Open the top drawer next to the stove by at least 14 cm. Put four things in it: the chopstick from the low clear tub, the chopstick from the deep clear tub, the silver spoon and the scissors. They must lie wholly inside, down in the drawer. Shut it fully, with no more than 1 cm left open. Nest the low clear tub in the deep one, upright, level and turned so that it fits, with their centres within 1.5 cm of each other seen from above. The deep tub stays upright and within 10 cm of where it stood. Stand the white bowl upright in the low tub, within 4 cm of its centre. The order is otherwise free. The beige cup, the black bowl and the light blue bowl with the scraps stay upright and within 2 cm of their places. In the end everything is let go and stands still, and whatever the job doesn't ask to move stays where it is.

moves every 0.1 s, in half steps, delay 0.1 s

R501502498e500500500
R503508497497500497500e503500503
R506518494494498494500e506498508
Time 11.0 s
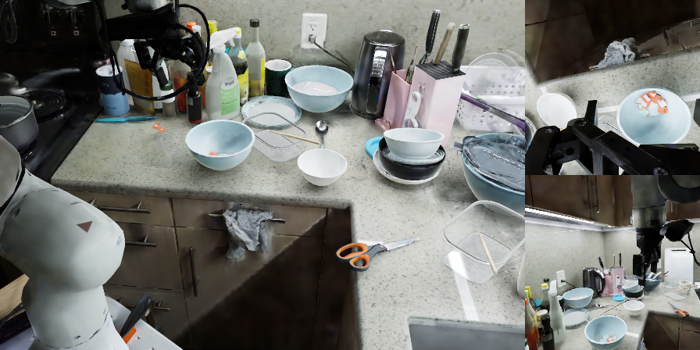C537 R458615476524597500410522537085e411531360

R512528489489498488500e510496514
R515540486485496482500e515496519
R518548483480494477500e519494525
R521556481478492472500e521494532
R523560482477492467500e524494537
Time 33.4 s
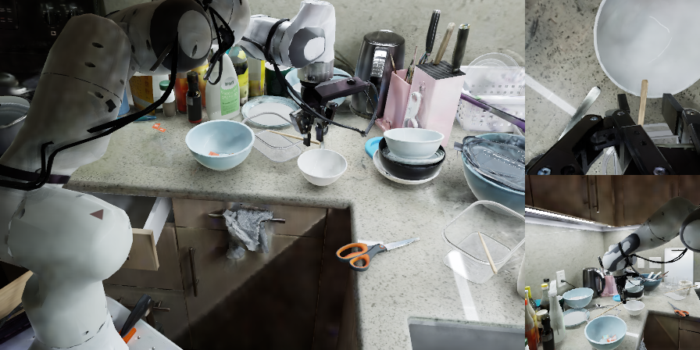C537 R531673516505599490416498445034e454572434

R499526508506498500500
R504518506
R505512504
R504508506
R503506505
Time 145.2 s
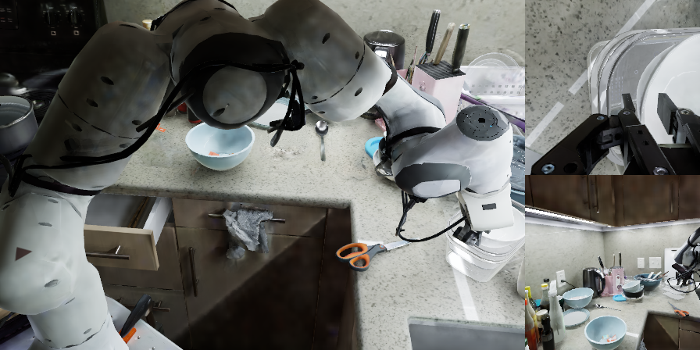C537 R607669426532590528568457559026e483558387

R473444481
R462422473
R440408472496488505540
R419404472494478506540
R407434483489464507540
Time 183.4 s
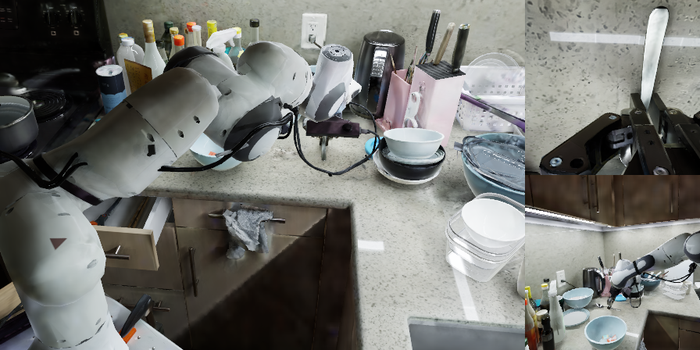C537 R543690544503594535400501506010e481592424

R470354438494498504491
R437366415490498505491
R409386397487498506491
R413418411491500508491e470366423
R406438407489500507491e466376424
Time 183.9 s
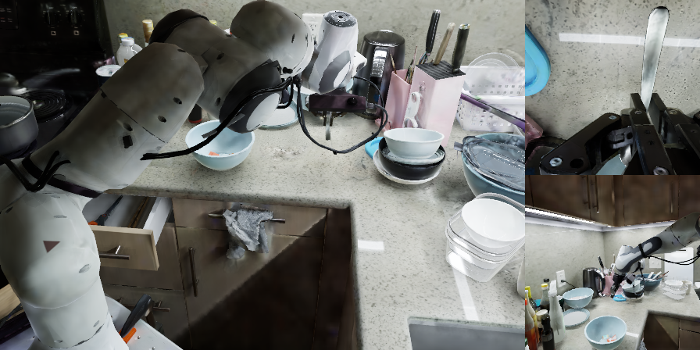C537 R541669536504595532400502507010e480575417

R405456404490500505491
R400466399489500503491
R414468414489500501491
R414466414490500499491
R412466413490500497491
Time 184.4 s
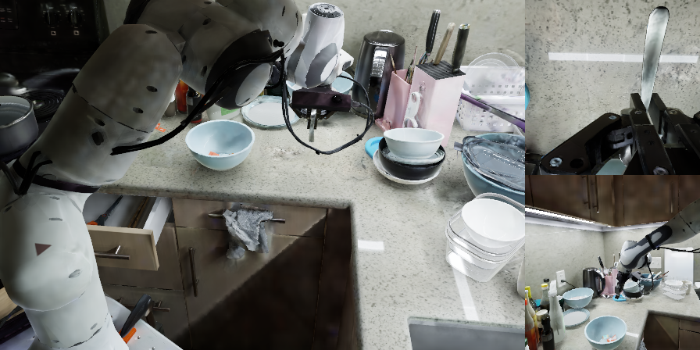C537 R529665525500597526400498507010e476562409

R406468407492500499491
R417468419494500498491
R416468414494502498491
R413470411492502498491
R406470407492502499491
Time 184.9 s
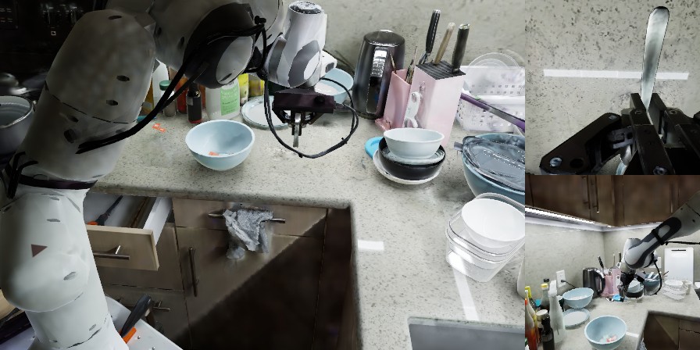C537 R518664514500598520400499506010e469552403

R417472419494502500491
R417472417494502500491
R417472412494504498491
R410474406492504499491
R422476416494504498491
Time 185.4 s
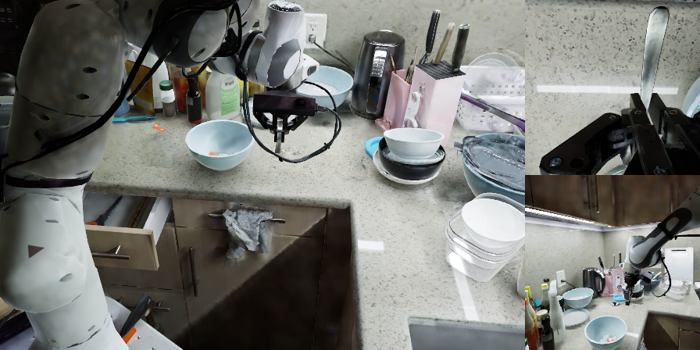C537 R507663504499599514400498507010e461544399

R421476414492502498491
R418478409492502498491
R412480402490502497491
R426480411493502496491
R425482407491502495491
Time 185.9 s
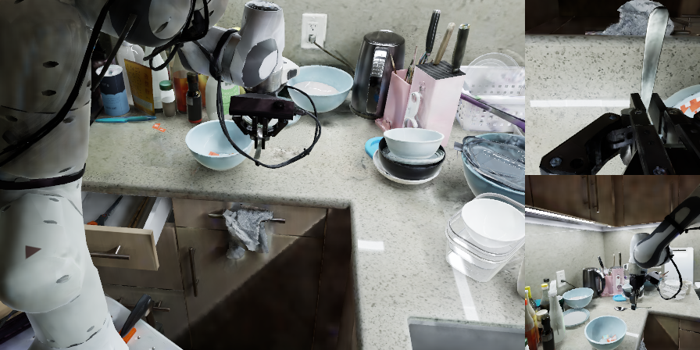C537 R495662494498600509400497508010e451538394

R424484404491500495491
R417486398489500496491
R431488408490500497491
R429490408489500496491
R424494409489498494491
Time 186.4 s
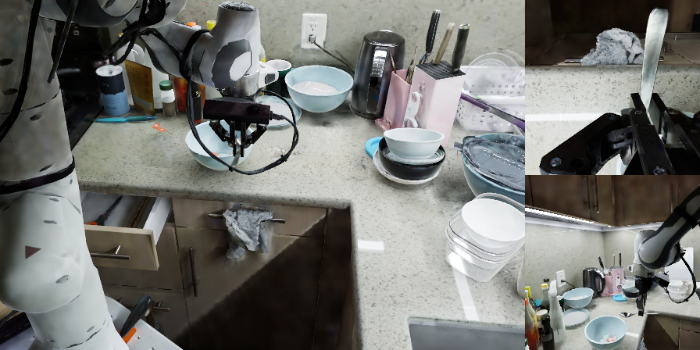C537 R483661484497600505400497509010e438533390

R413498405489498496491
R426498417489498494491
R423502419489500494491
R421506420489500494491
R411512419489502496491
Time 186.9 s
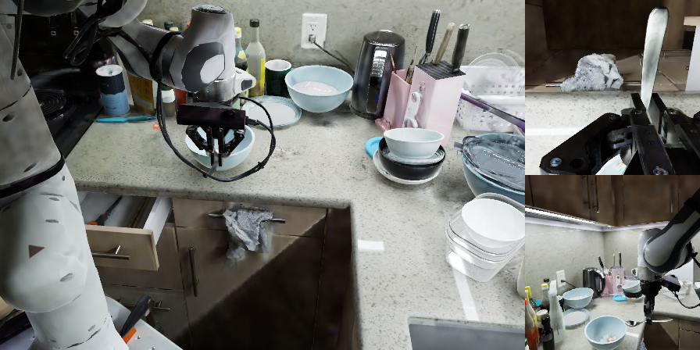C537 R470661475497600499400497509010e427531386

R426510428491502495491
R425514432492502493491
R423518433492504493491
R414524433491506495491
R432520438494506494491
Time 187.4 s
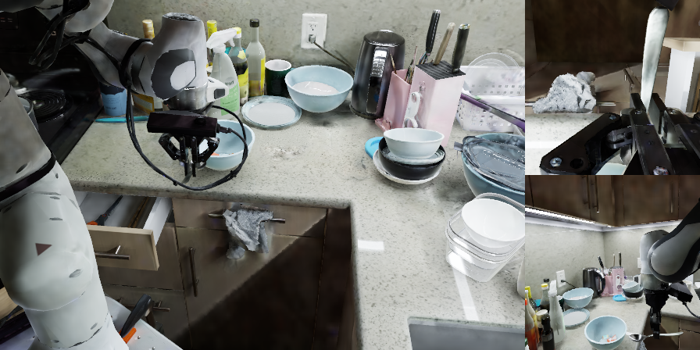C537 R456664469496600495400497507010e418530383

R432524443494506494491
R431528446494506494491
R424534450494506494491
R439530455494504494491
R439534461496504492491
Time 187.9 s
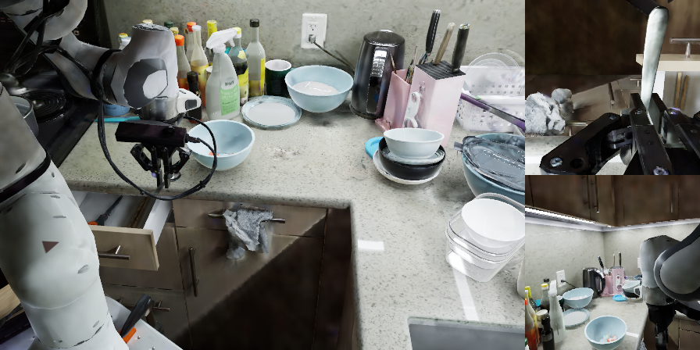C537 R440669464496599490400496508010e413531381

R438540465498506493491
R428548469497506495491
R440544470497506495491e497500503
R438548472497506497491
R436550471497504497491
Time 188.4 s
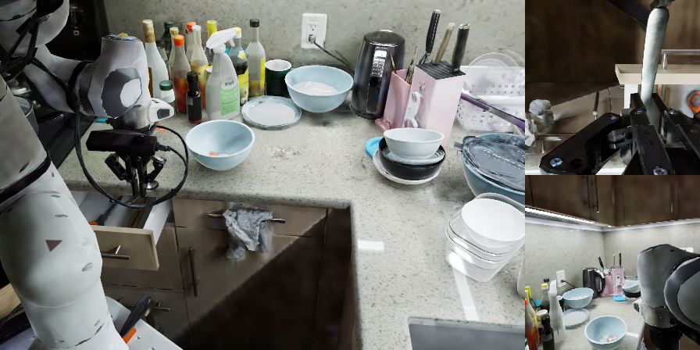C537 R427674462497599487400498509010e413531382

R429556471495504496491
R444550472497502497491
R441552475497502497491
R438552476
R430558477497504497491
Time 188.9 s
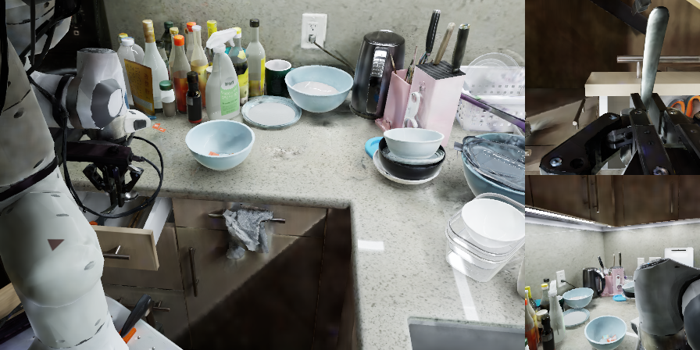C537 R414681461498599485400499509010e419532388

R442550479
R447554502499504504491
R452560525503504505491
R455568542507504504491
R461558530504504506491
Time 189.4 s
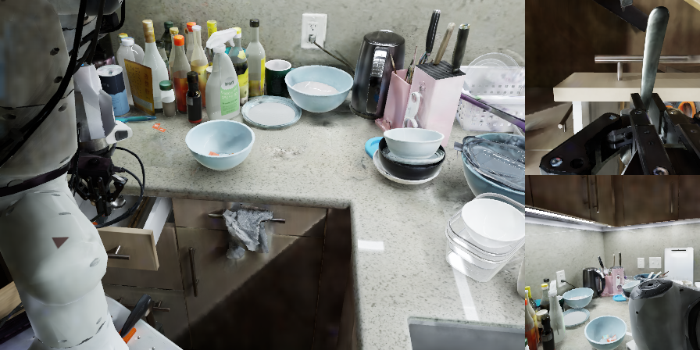C537 R405689464500599487400502509010e432536400

R471554539507504504491
R483546553512502502491
R491540568518502497491
R492532556515500499491
R494524551513500498491
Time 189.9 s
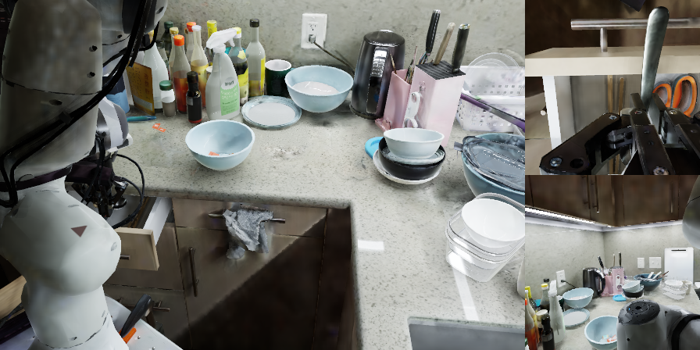C537 R401699474499600493401500511010e439544414

R495516547513500500491
R497510543513500500491
R497506537513500500491
R495504528511500499491
R493502521510500501491
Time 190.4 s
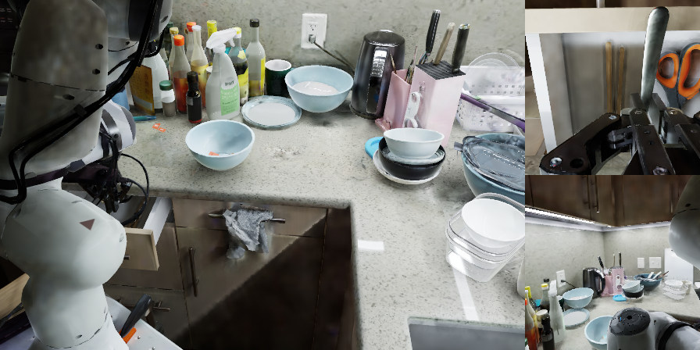C537 R402703484500600500401500511010e439549420

R493498517508500501491
R493498515508500501491
R494496513508500501491
R492496512508498501491
R491494508506498502491
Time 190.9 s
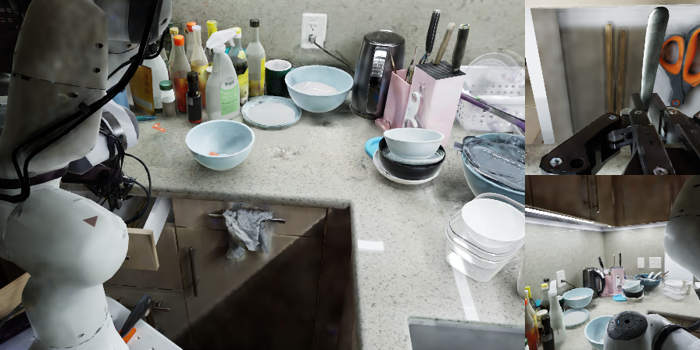C537 R403705488501600504401500511010e438551423

R491492501
R490490497
R491490495
R492490493
R492490493
